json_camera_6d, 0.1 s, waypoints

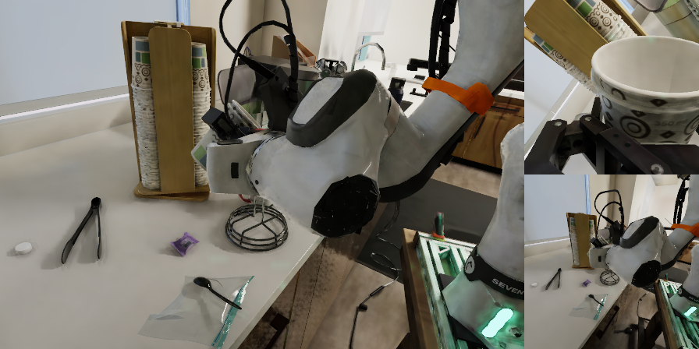R -66 -73 574, -42 -31 85, 62 59 52, 80. Camera 521, 9 -87 -48
{"arm": {"position": [-0.066, -0.073, 0.574], "rotation": [0.663, -0.747, 0.060, 0.618, 0.590, 0.519], "gripper": 0.080}}

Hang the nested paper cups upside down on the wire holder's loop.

{"arm": {"position": [-0.056, -0.080, 0.567], "rotation": [0.703, -0.708, 0.068, 0.589, 0.634, 0.502], "gripper": 0.080}}
